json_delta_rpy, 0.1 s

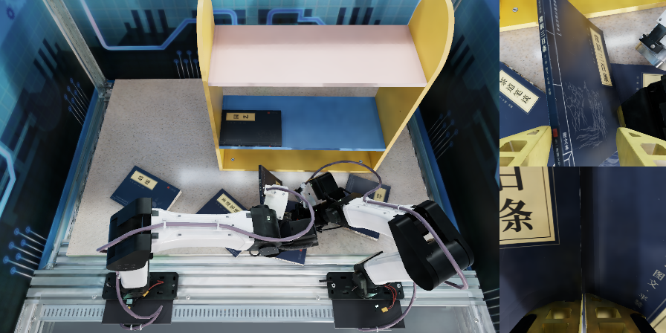R 164 -100 20, -2 70 -71, 2 -71 -70, 0. L 155 -46 137, 65 -5 -76, -16 -99 -7, 44. Camera -167 -3 945, 50 1 -86, 0 -100 -1

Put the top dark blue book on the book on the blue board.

{"left": {"position": {"x": 0.0, "y": -1.5, "z": 0.4}, "rotation": {"roll": 0.4, "pitch": -0.1, "yaw": 0.1}, "grip": 0.47}}
